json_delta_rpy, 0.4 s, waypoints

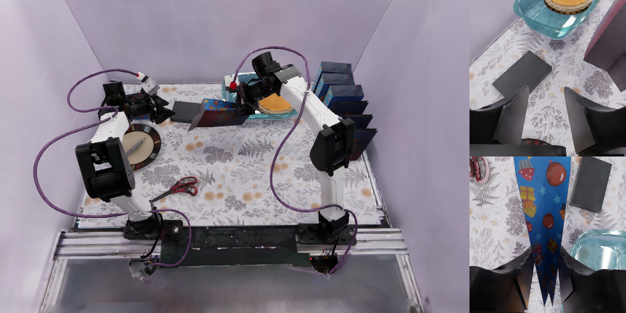R 384 26 215, -1 78 -63, 98 14 16, 29. L 402 271 198, 57 -77 -28, -81 -59 -2, 50. Camera -220 27 942, 49 0 -87, 2 -100 1

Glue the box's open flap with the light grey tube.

{"right": {"position": {"x": -24.2, "y": 41.0, "z": -43.4}, "rotation": {"roll": -9.4, "pitch": -1.5, "yaw": 6.4}, "grip": 0.00}, "left": {"position": {"x": -28.6, "y": 49.0, "z": -36.6}, "rotation": {"roll": 6.6, "pitch": 5.6, "yaw": 5.1}, "grip": 0.61}}
